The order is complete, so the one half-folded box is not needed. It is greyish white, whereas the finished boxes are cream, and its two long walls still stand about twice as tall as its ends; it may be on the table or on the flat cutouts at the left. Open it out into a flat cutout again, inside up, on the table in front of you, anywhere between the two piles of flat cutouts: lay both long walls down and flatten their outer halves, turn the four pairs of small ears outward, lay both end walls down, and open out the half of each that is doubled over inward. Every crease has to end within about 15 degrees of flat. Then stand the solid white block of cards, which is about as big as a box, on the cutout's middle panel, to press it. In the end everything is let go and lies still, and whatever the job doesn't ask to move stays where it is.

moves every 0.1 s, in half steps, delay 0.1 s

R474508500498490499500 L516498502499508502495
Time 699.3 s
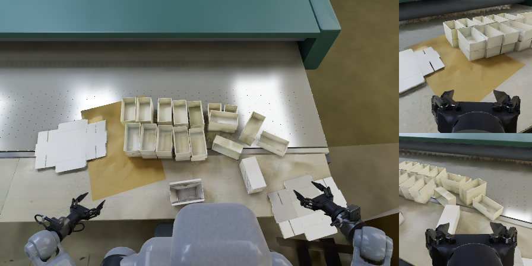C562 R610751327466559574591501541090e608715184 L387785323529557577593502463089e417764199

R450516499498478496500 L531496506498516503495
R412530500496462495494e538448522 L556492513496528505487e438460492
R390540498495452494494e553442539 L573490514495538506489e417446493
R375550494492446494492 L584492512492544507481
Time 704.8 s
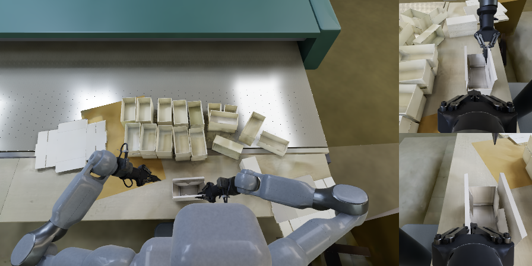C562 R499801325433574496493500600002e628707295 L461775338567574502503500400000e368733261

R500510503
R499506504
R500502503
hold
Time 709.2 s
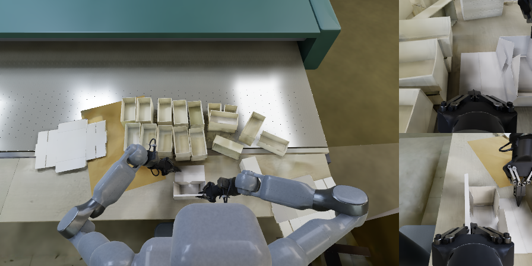C562 R499802326433574497495500600002e628708295 L481812362568573502502501400000e388752283

L498506499
L498506499
L498506499
L498506499
L498506499
L498506499
L498506499
L498506499
L498506499
L498506499
L489484494
L480462490
L470426477
L470398467501498498500
L480404441
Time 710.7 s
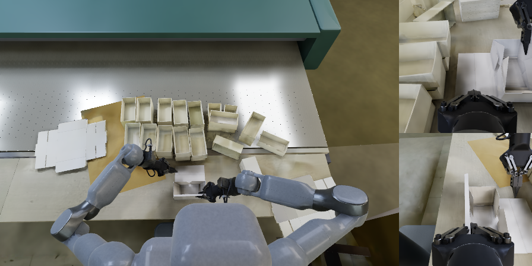C562 R499802326433574497495500600002e628708295 L476804358567574501504499400000e384749279

L494422417
L517468400
L534502397503500500500
L532536421
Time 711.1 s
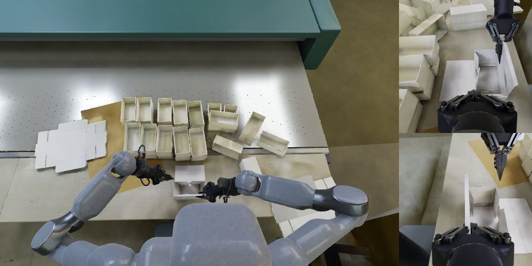C562 R499802326433574497495500600002e628708295 L475794343567574504506500400000e375743269

L517550455
L488532483
L467508490
L453500502
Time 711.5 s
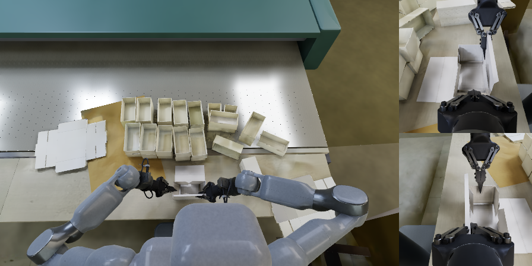C562 R499802326433574497495500600002e628708295 L476802334567574503505500400000e373743262

L456504501
L460512499
L464518500
L472524501
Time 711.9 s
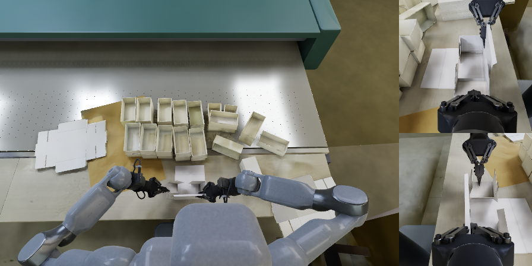C562 R499802326433574497495500600002e628708295 L468804333567574503505500400000e370738258

L476526502
L486524502
L492522501
L498510499
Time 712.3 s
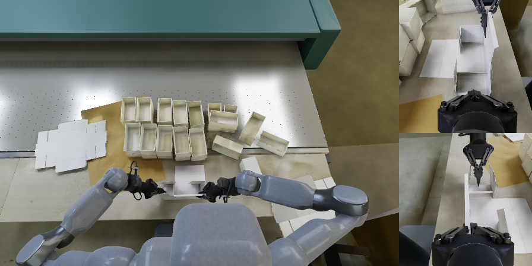C562 R499802326433574497495500600002e628708295 L463810334567574503505500400000e370738256

hold
L504478511
L507458523
L509442547
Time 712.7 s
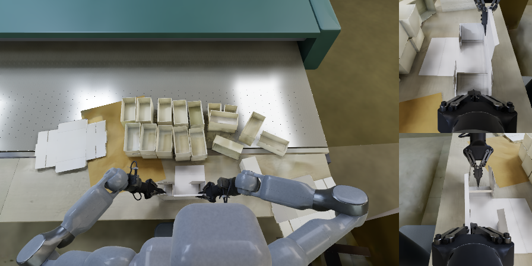C562 R499802326433574497495500600002e628708295 L463809334567575503505499400000e370738258

L508436562
L500470578
L494504586e535538553
L491532567e534536541
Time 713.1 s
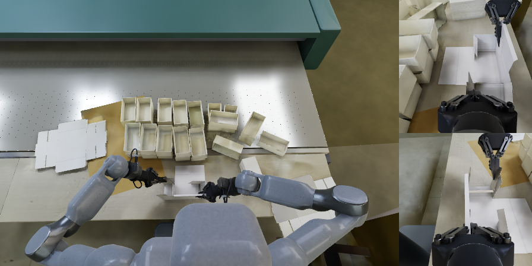C562 R499802326433574497496500600002e628708295 L464802346567574503504500400000e373742265

L489542553
L490536533
L496526522
L499510512
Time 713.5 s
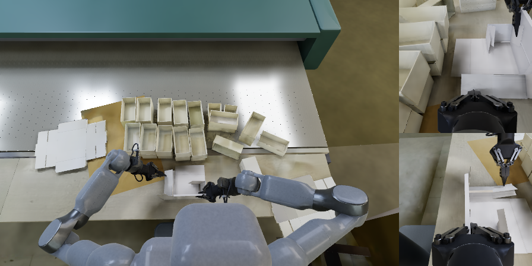C562 R499802326433574497496500600002e628708295 L462810355567574503505500400000e379747271

L499500504
L504484482
L507474462
L511462437
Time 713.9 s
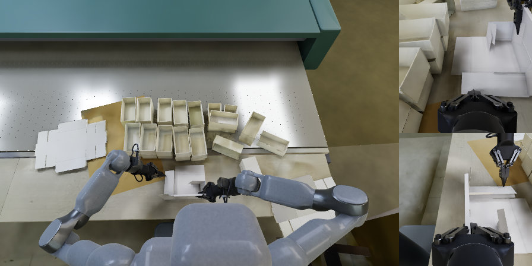C562 R499802326433574497496500600002e628708295 L462811354567574503506499400000e378747270

L513454424
L515460415
L516466411
L516472408
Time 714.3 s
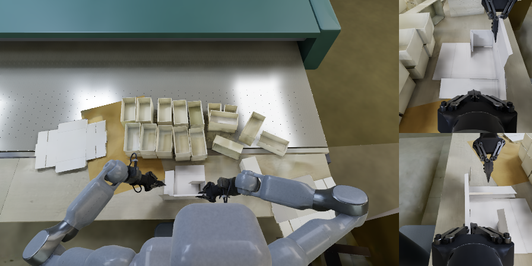C562 R499802326433574497496500600002e628708295 L463804339567574504506499400000e371739260

L513472409
L510490409
L507508409
L505528425e488464463
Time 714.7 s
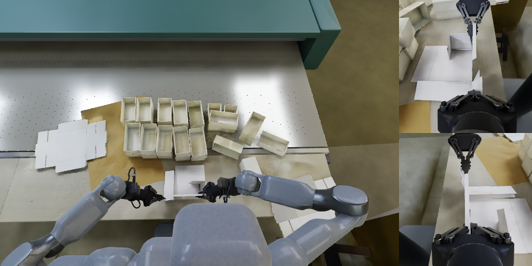C562 R499802326433574497495500600002e628708295 L464803322567574504506500400000e365728249

L504540442e497488472
L504534465
L503524477
L500510490
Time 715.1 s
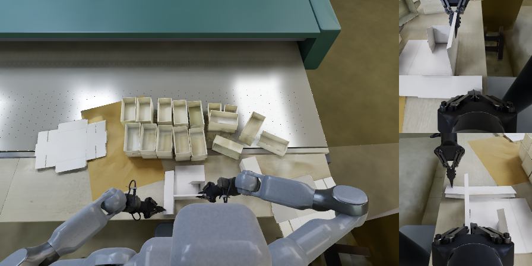C562 R499802326433574497495500600002e628708295 L465810311567574503505500400000e364724244

hold
L502480514
L501462528
L510444561
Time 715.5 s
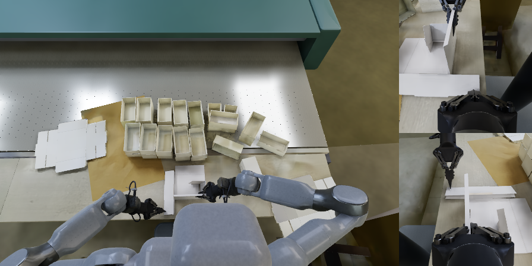C562 R499802326433574497496500600002e628708295 L464810311567574502505499400000e364725245

L522436583
L538454601
L550478608
L568514581
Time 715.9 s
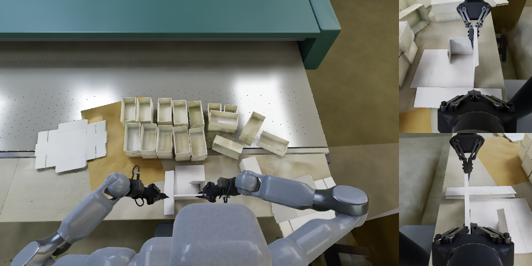C562 R499802326433574497496500600002e628708295 L470801327567575503505499400000e370738253

L577536560
L570546524e553562536
L555540510e542548518
L529528502
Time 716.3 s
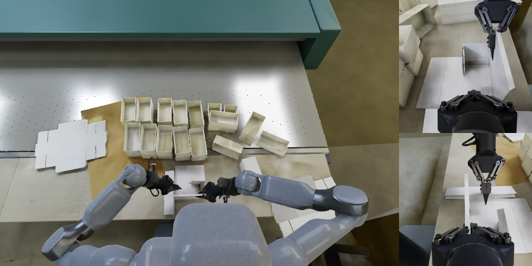C562 R499802326433574497496500600002e628708295 L484809338567574503505500400000e381753264

L510516500
L499510504
L502510501
L500508500
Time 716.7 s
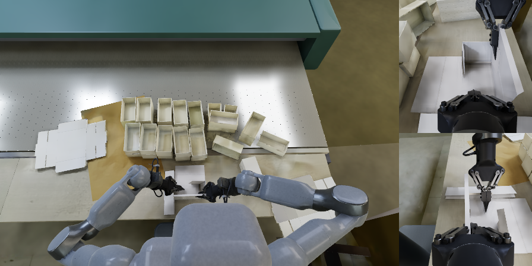C562 R499802326433574497496500600002e628708295 L486812338567574503505500400000e383756265

L498506499
L497506498
L497506498
L497506498
L497506498
L497506498
L497506498
L497506498
L497506498
L497506498
L497506498
L497506498
R500500500500500500535 L497506498
R500500500500500500535 L497506498
R500502500500500500528 L497506498
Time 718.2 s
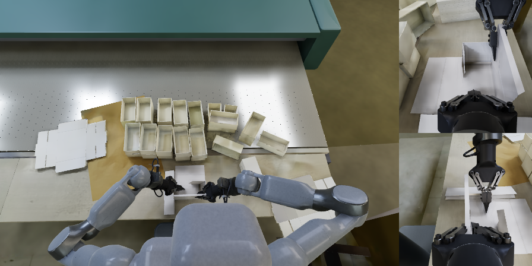C562 R499802326433574497495500600017e628708295 L486812338568574504505500400000e384756265

R500502500500500500509 L497506498
L497506498
L497506498
L497506498
L497506498
R506492499500500500511 L497506498
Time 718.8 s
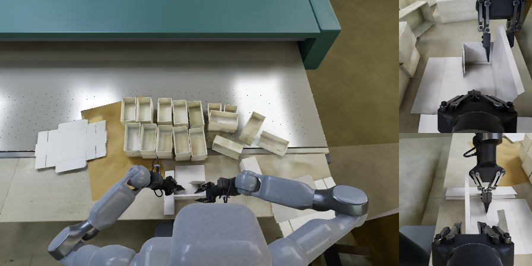C562 R499802326433574497495500600036e628707294 L486812338568574504505500400000e384756265

R510484497500500500510 L497506498
R519466492500500500521 L497506498
R526454490500500500516 L497506498
R528450474502498501510 L497506498
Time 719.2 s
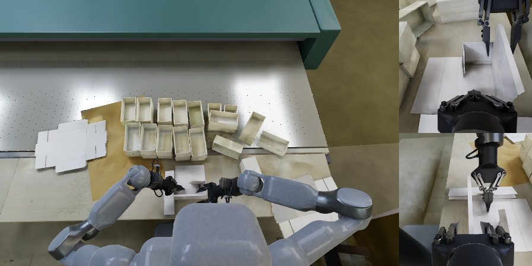C562 R501798324433574496495501600053e630706291 L486812338568574504505500400000e384756265

R528454454 L497506498
R520490432 L497506498
R511522417 L497506498
R506556411 L497506498
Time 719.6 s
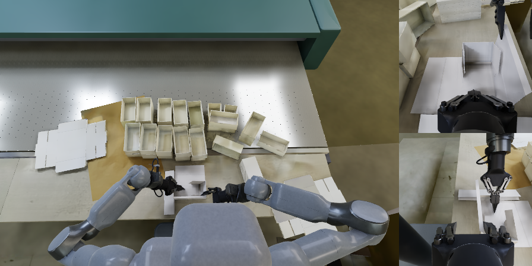C562 R506793315433574497494498600059e635704281 L486812338568574504505500400000e384756265

R504572420 L497506498
R505580445 L497506498
R502578461 L497506498
R502554481 L497506498
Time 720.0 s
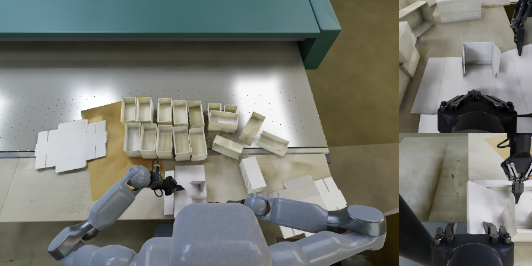C562 R506807304432574497494498600059e636707279 L486812338568574504505500400000e384756265

R500530487 L497506498
R496516495 L497506498
R496516495 L497506498
R498510496 L497506498
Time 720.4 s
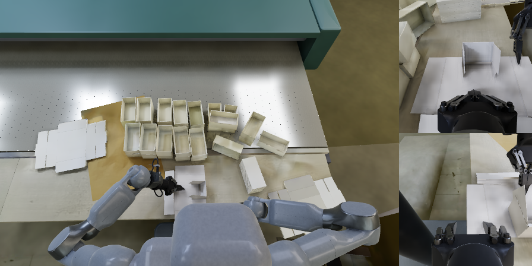C562 R506813302432574497494499600059e634709282 L486812338568574504505500400000e384756265

R501506496 L497506498
R502506497 L497506498
R502506497 L497506498
R504506498 L497506498
R505506496 L497506498
R505506496 L497506498
R504504498 L497506498
R504504498 L497506498
R505506496 L497506498
R505506496 L497506498
R504504498 L497506498
R504504498 L497506498
R516486499498500499490 L497506498
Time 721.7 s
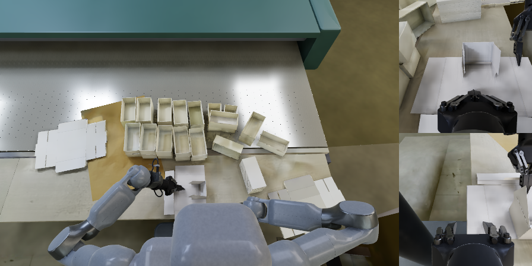C562 R505813302432573497494499600059e634709282 L486812338568574504505501400000e384756265

R528466504498500499490 L497506498
R536434523500502500474 L497506498
R540412539503502500479 L497506498
R526414574506504502467 L497506498
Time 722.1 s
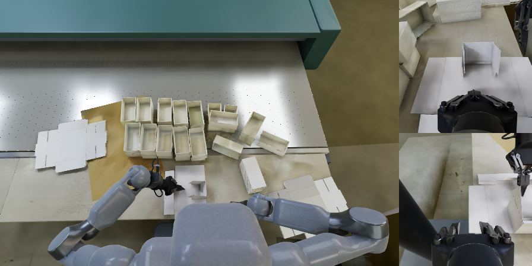C562 R511805302433574494493502600040e637705276 L486812338568574504505501400000e384756265

R510426594506504502477 L497506498
R496448609506502499475 L497506498
R484460612504500501485 L497506498
R472496605503500500494 L497506498
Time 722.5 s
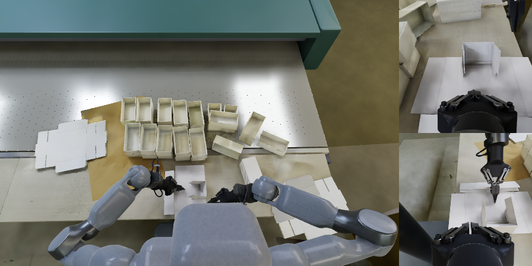C562 R513793319433574496495501600003e637703275 L486812338568574504505501400000e384756265

R464526599 L497506498
R472550559 L497506498
R484560531 L497506498
R514540508 L497506498
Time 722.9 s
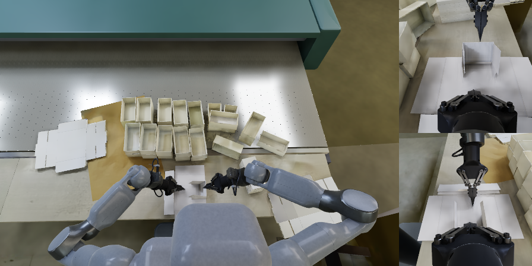C562 R508799336433574498496499600000e631704290 L486812338568574504505501400000e384756265

R536514500 L497506498
R544504502 L497506498
R548510504 L497506498
R545518504 L497506498
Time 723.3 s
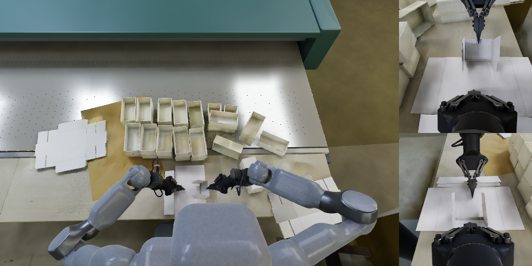C562 R514803336433574497495500600000e632705288 L486812338568574504505501400000e384756265

R540522504 L497506498
R533530500 L497506498
R526534500 L497506498
R518532499 L497506498
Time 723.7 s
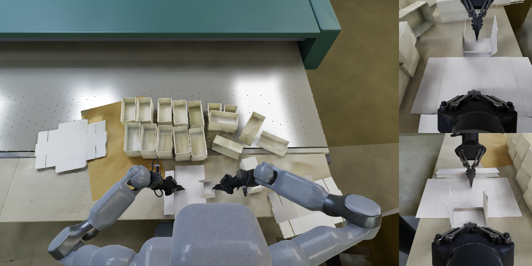C562 R520807337433574497495499600000e633705285 L486812338568574504505501400000e384756265

R511526499 L497506498
R504514498 L497506498
R500506497 L497506498
R496482489 L497506498
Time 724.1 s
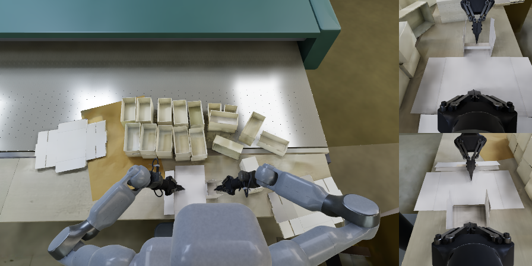C562 R523811337433574497496500600000e633706285 L486812338568574504505501400000e384756265

R492462478 L497506498
R491444460 L497506498
R492438445 L497506498
R499470430 L497506498
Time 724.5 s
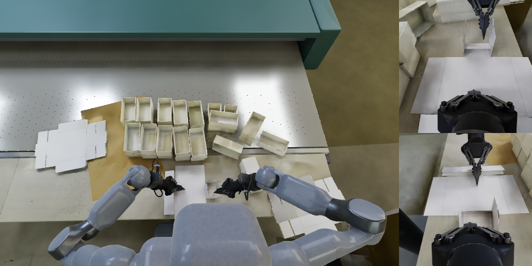C562 R522805330434575496495501600000e635704280 L486812338568574504505501400000e384756265

R505504422 L497506498
R509534431 L497506498
R507546442 L497506498
R505540461 L497506498
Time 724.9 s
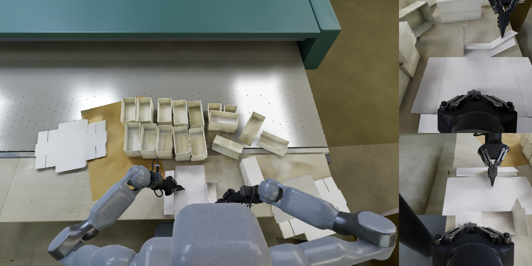C562 R522807318433574498495499600000e638703271 L486812338568574504505501400000e384756265

R502530471 L497506498
R500514487 L497506498
R501506493 L497506498
R498488519 L497506498
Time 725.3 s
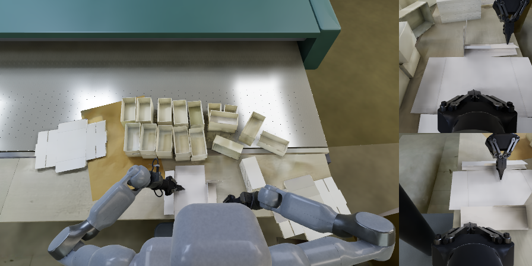C562 R523812314433574497496500600000e638704271 L486812338568574504505501400000e384756265

R495476539 L497506498
R491464569 L497506498
R489460585 L497506498
R489464595 L497506498
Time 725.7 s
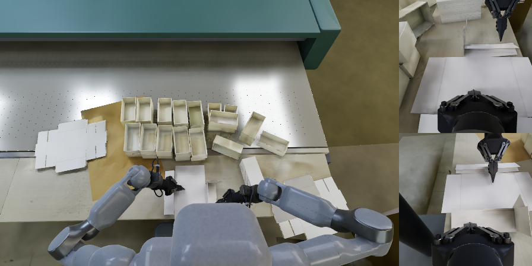C562 R522808322433574496496502600000e637704275 L486812338568574504505501400000e384756265

R489470595 L497506498
R491476597 L497506498
R491476597 L497506498
R495494595 L497506498
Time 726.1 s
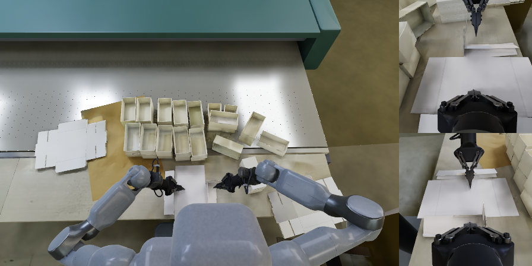C562 R521803340433574496496501600000e633704286 L486812338568574504505501400000e384756265

R497510594 L497506498
R501532574 L497506498
R500546556 L497506498
R499542530 L497506498
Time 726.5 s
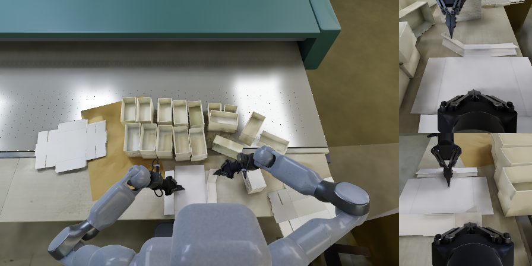C562 R521806356433574497495500600000e628706296 L487812338568574504505501400000e384756265

R499530517 L497506498
R499514507 L497506498
R499506502 L497506498
R496480502 L497506498
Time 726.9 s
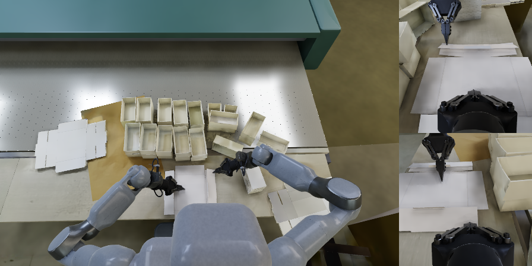C562 R521812360433574497495500600000e625708300 L487812338568574504505501400000e384756265

R492458504 L497506498
R460440512 L497506498
R431434517 L497506498
R405476512 L497506498
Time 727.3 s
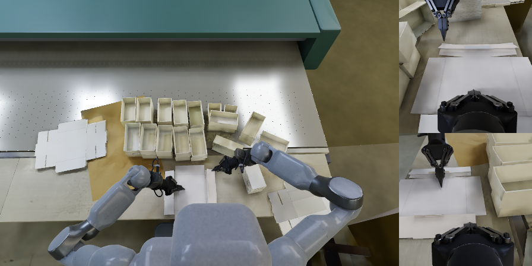C562 R518805361434575497497501600000e624707301 L487812338568574504505501400000e384756265

R397520508 L497506498
R418548497 L497506498
R440550496 L497506498
R468534498 L497506498
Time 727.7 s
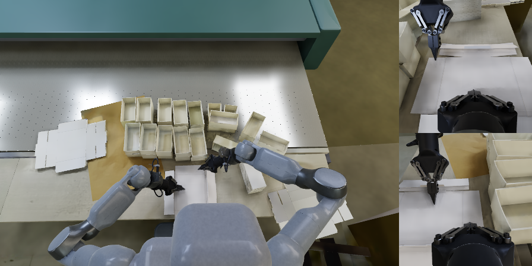C562 R501809363433575497496500600000e616710310 L487812338568574504505501400000e384756265

R485520496 L497506498
R497512500 L497506498
R500514500 L497506498
R500508500 L497506498
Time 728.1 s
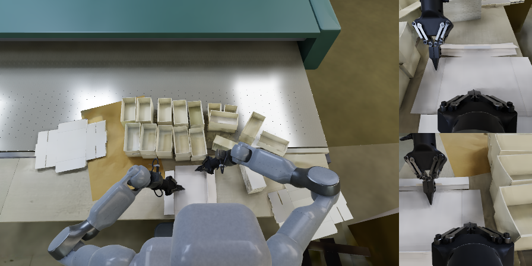C562 R498813363433574497496500600000e613713312 L487812338568574504505501400000e384756265

L497506498
L497506498
L497506498
L497506498
L497506498
L497506498
L497506498
L497506498
L497506498
L497506498
L497506498
L497506498
R500502500 L511492493498494499500
R500504500 L525478491498488499500
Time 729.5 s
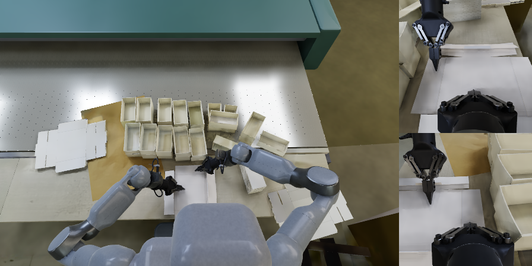C562 R498814363433574497495500600000e613713312 L487812338568574504506500400000e384756265

L553476481501484496500
L577478476502482494500
R501504498 L586488471501482493500
L587494476503482492500
